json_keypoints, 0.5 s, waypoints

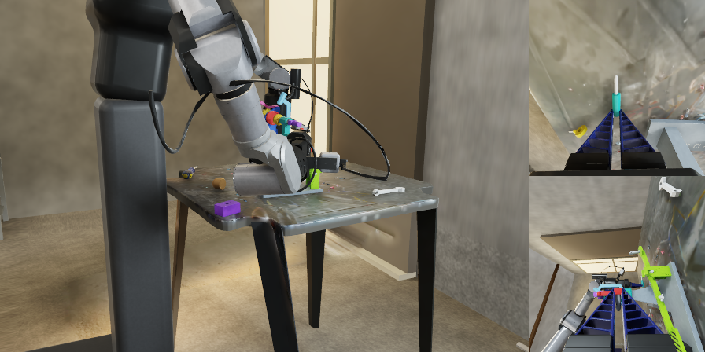R 349 -143 129, 75 66 5, 1 7 -100, 12. L 433 239 17, 0 1 -100, 1 -100 -1, 12. Camera -218 -1180 325, 39 90 -22, 92 -40 0
{"right": {"points": [259.8, -222.9, 122.7, 349.2, -144.4, 144.9, 349.4, -142.1, 113.3]}, "left": {"points": [432.8, 237.5, 136.7, 432.9, 222.5, 16.6, 432.4, 254.6, 16.9]}}

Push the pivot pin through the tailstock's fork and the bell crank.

{"right": {"points": [259.1, -222.4, 122.4, 348.7, -143.6, 138.7, 348.8, -142.1, 118.8]}, "left": {"points": [431.8, 238.1, 136.9, 432.8, 228.2, 16.9, 432.4, 248.2, 16.9]}}
